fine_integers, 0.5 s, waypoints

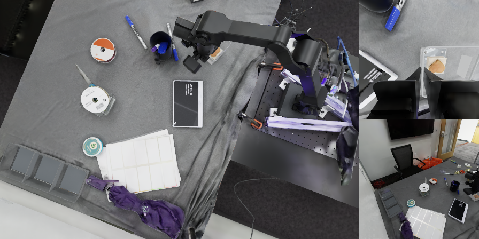R 425 -45 73, -5 -12 -99, -35 -93 13, 1. Camera 410 268 855, 2 -5 -100, -93 -36 0
42525,-4496,7314,29692,-5343,-415,67

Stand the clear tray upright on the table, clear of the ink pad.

42445,-4468,6289,29691,-5332,-382,0
